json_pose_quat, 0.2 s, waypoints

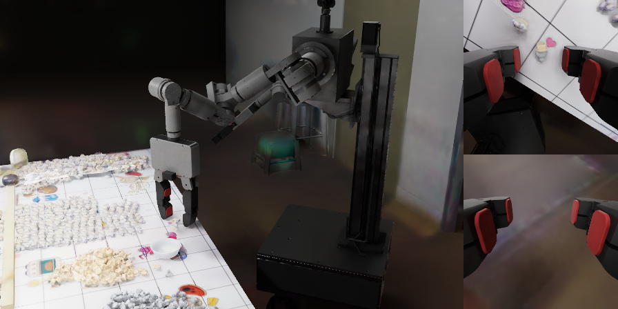R 701 -420 -41, 74 -3 -68, 0 -100 5, 106. L 425 644 16, 0 0 -100, 96 -27 0, 84. Base. Head 52 37. Camera -341 2122 855, 33 -88 -34, -93 -36 0
{"right": {"position": [0.701, -0.420, -0.041], "rotation": [0.020, 0.915, 0.011, 0.402], "gripper": 0.106}, "left": {"position": [0.425, 0.644, 0.016], "rotation": [0.000, -0.797, -0.603, 0.002], "gripper": 0.084}, "base": [0.000, 0.000, 0.000], "head": [0.900, 0.647]}

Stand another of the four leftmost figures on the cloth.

{"left": {"position": [0.425, 0.643, 0.014], "rotation": [0.002, -0.797, -0.604, -0.001], "gripper": 0.067}, "head": [0.898, 0.648]}
